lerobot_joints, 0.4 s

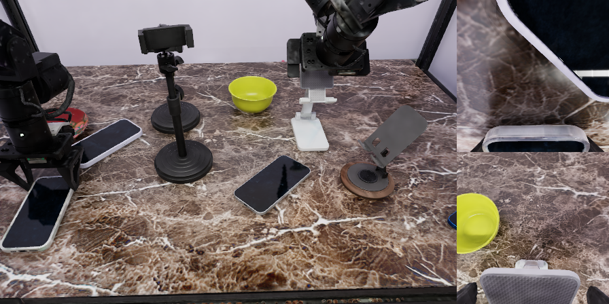R joints 43 107 82 -30 26 32, 411 -153 142, 67 -1 -75, -1 -100 0, 94. L joints -11 99 54 -52 1 -12, 243 346 15, -13 0 -99, 1 -100 0, 76. Camera -157 32 435, 75 -1 -66, -2 -100 -1
{"right_j1.pos": 43.4, "right_j2.pos": 107.3, "right_j3.pos": 81.9, "right_j4.pos": -30.3, "right_j5.pos": 26.3, "right_j6.pos": 32.0, "right_grip.pos": 99, "left_j1.pos": -11.1, "left_j2.pos": 99.4, "left_j3.pos": 54.3, "left_j4.pos": -51.8, "left_j5.pos": 0.9, "left_j6.pos": -11.9, "left_grip.pos": 80}

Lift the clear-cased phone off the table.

{"right_j1.pos": 45.7, "right_j2.pos": 102.6, "right_j3.pos": 82.9, "right_j4.pos": -37.4, "right_j5.pos": 27.2, "right_j6.pos": 36.2, "right_grip.pos": 100, "left_j1.pos": -11.1, "left_j2.pos": 99.4, "left_j3.pos": 54.3, "left_j4.pos": -51.8, "left_j5.pos": 0.9, "left_j6.pos": -11.9, "left_grip.pos": 65}
